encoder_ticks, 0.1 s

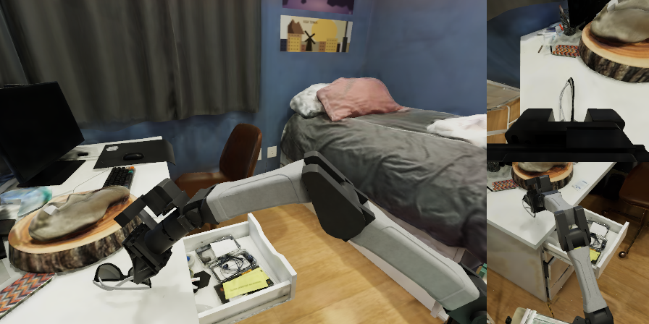R joints 49 147 124 -17 -17 -3, 389 513 48, 27 74 -62, 88 -45 -15, 15. Camera -74 463 497, 84 -39 -39, -43 -90 -2
2602,3721,3454,1856,1860,2018,15

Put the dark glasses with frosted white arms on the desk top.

2602,3755,3469,1870,1867,2020,50
